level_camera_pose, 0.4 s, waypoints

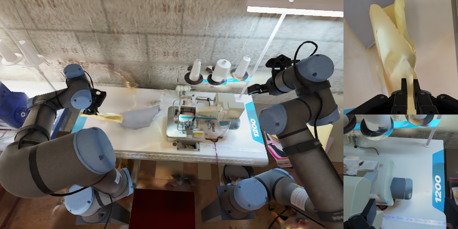R 402 591 528, -1 88 48, 100 -1 4, 87. L -400 842 580, 0 100 0, -24 0 -97, 9. Camera 1018, 2 82 57, 100 -3 0
R601648382499588548600499504087 L400710395500600500476500403009

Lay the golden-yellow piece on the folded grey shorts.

L406709399500600500480500402000
